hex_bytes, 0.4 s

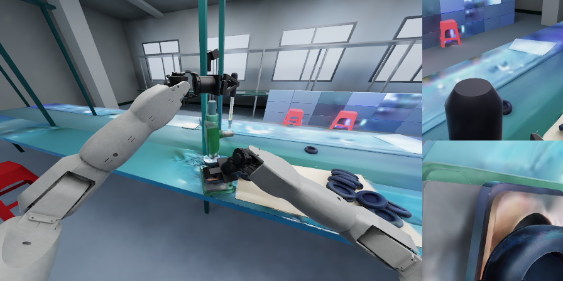R 30 411 407, -40 82 41, -27 -54 80, 17. L 85 29 514, 91 0 42, 42 1 -91, 51. Base. Camera 506, 0 48 88, 100 0 0

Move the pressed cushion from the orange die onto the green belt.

75B77A7328127F282BF8E8008008008008008006D6803802803
